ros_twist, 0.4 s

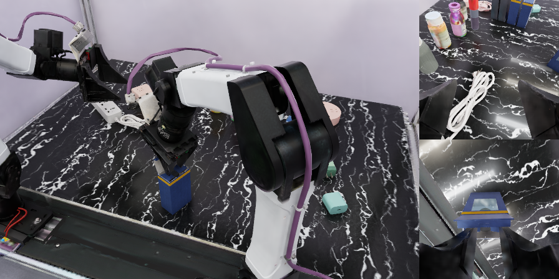R 190 -21 119, 17 39 -91, 94 -34 2, 30. L 347 217 177, 38 -92 -10, -92 -39 3, 86. Camera -305 -324 651, 72 31 -63, 40 -92 0

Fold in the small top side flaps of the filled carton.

right_twist: {linear: {x: 0.001, y: 0.004, z: 0.129}, angular: {x: -0.02, y: 0.01, z: -0.01}}
right_gripper: {position: 0.029}
left_twist: {linear: {x: 0.000, y: 0.000, z: 0.000}, angular: {x: 0.00, y: 0.00, z: 0.00}}
left_gripper: {position: 0.086}
